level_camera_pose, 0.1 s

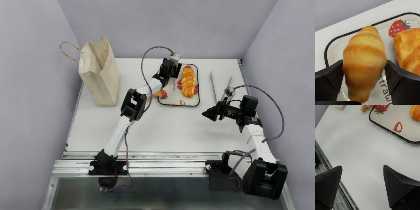R 267 790 420, -79 31 53, 61 54 58, 70. L 111 891 793, 35 35 87, 92 6 -39, 64. Camera 963, 1 87 50, 100 -1 0
R567698355421531553561554558070 L528723448535535587592506461064

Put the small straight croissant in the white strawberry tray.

R563699352414524546549564559069 L526727450528534590595504469057
